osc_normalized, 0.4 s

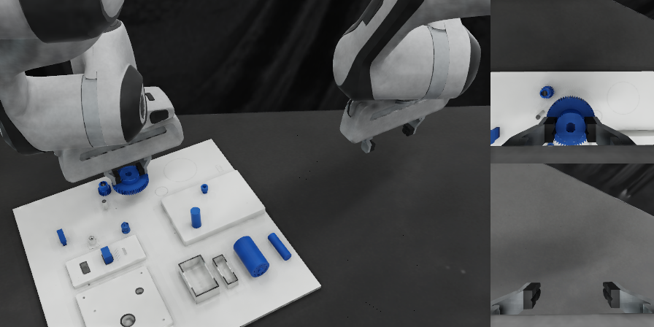R 529 -266 105, 0 0 -100, 39 -92 0, 76. L 528 183 63, 1 0 -100, 39 -92 0, 33. Camera -123 48 706, 71 -7 -70, -10 -99 0

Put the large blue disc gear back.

[0.000, 0.000, 0.000, 0.000, 0.000, 0.000, -1.00, 0.255, -0.399, -0.052, 0.000, 0.000, 0.000, 0.30]
